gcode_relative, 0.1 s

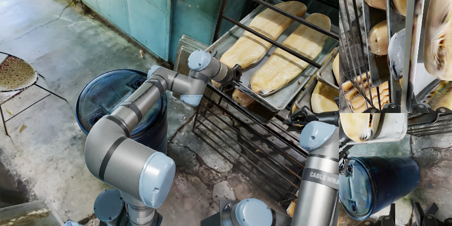R 272 -361 422, 37 43 -82, -52 -63 -57, 30. L 527 -235 335, 28 -69 -67, 55 -46 70, 15. Camera -97 45 1063, 52 2 -85, 6 -100 1

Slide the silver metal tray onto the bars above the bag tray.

T1 G91 G1 X0.0 Y0.0 Z0.0 A0.0 B0.0 C0.0 S29.8
T2 G91 G1 X-0.2 Y0.4 Z-0.2 A2.1 B2.4 C0.1 S0.2
